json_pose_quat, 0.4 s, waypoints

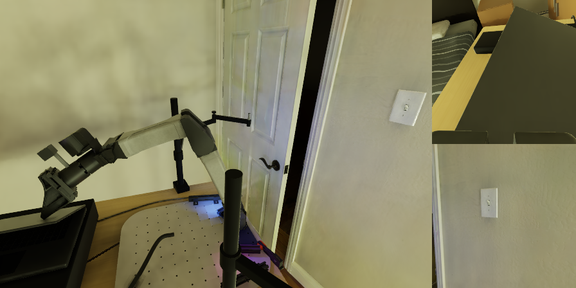R -552 15 197, -84 -36 -41, -26 93 -27, 0. Camera -255 -542 607, 28 87 -42, 95 -30 0
{"arm": {"position": [-0.552, 0.015, 0.197], "rotation": [0.511, 0.042, -0.838, 0.187], "gripper": 0.000}}

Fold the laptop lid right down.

{"arm": {"position": [-0.544, 0.004, 0.132], "rotation": [0.446, 0.002, -0.872, 0.203]}}
